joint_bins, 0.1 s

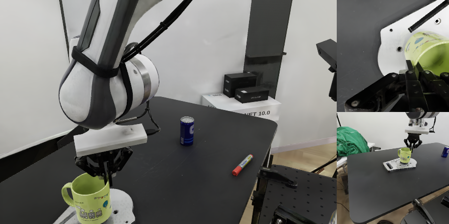R joints 10 20 -10 -136 8 157 35, 507 -11 128, 0 0 -100, 66 75 0, 6. Camera 155 371 540, 40 -82 -42, -90 -44 0

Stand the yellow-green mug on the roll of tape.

127 128 128 127 129 129 127 93
